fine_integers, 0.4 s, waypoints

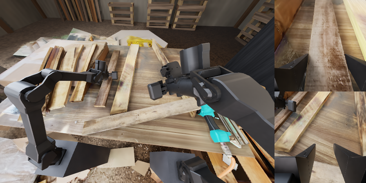R 316 -181 229, 63 31 -72, 44 -90 0, 35. L 560 196 40, 79 4 -62, 5 -100 0, 66. Camera 49 -88 536, 58 5 -81, 9 -100 0
31641,-18076,22880,-26939,-6250,-10910,3511,56003,19571,3990,-28055,-771,-13694,6609

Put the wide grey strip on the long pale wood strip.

31647,-18074,22900,-26937,-6246,-10913,3548,58177,12395,9002,-28361,-12,-13816,2560
